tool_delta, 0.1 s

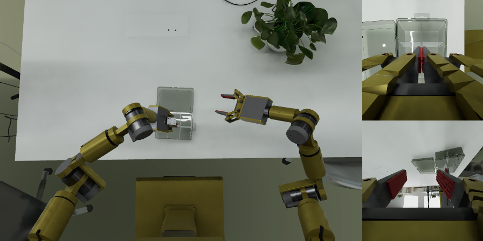R 159 1191 235, -71 65 26, -33 2 -94, 60. L -31 1285 164, 36 93 -2, -6 0 -100, 1. Camera 1356, 0 99 14, 100 0 0

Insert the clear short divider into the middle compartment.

R500500500500500500501 L499499502500501500499
